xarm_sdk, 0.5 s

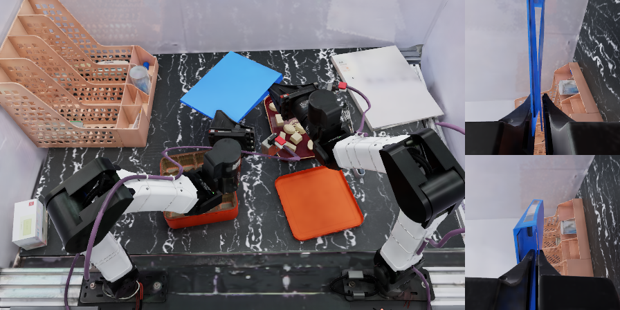R 440 -54 200, 92 37 -9, -8 -4 -100, 2. L 345 71 205, 99 -14 -7, -8 -8 -99, 8. Camera -222 25 929, 53 2 -85, 0 -100 -3
right.set_servo_cartesian([440.0, -54.2, 200.4, -95.2, -0.5, -68.2])
right.set_gripper_position(20)
left.set_servo_cartesian([344.9, 70.8, 204.5, -93.9, -5.2, -97.5])
left.set_gripper_position(75)

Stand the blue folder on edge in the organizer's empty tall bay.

right.set_servo_cartesian([439.4, -54.2, 198.7, -95.6, -1.0, -68.0])
right.set_gripper_position(163)
left.set_servo_cartesian([344.7, 70.9, 205.0, -93.7, -5.6, -97.6])
left.set_gripper_position(0)
